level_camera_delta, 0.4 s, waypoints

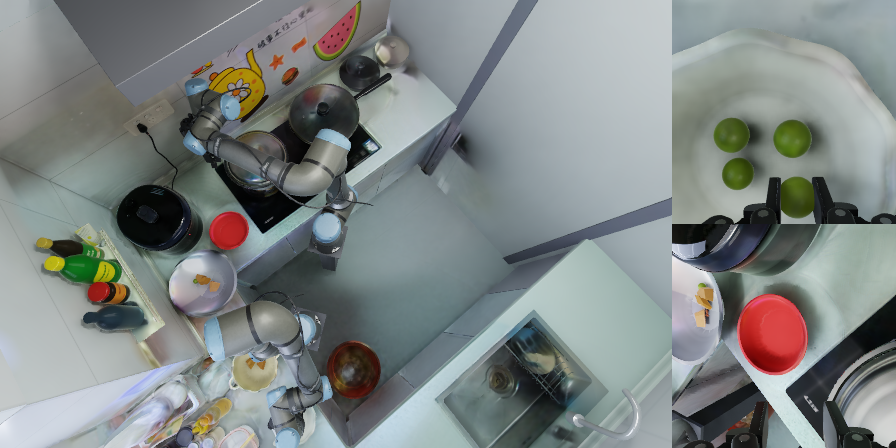R -478 1233 595, -5 88 -47, 10 47 87, 40. L -153 1535 -391, 0 100 0, 45 0 89, 23. Camera 1582, 0 96 27, 100 0 0

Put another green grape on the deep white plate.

R500499500500500500501 L500516501500500500500
